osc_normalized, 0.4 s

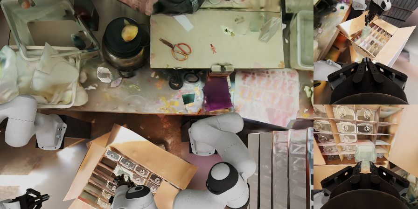R -282 -21 134, 32 11 -94, 41 88 24, 26. L -360 335 301, 13 -50 -85, -97 -26 0, 1. Camera -89 -187 1456, 17 1 -99, 4 -100 0

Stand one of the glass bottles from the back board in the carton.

[0.026, 0.078, -0.028, -0.061, 0.041, 0.010, 0.99, 0.000, 0.000, 0.000, 0.000, 0.000, 0.000, 1.00]
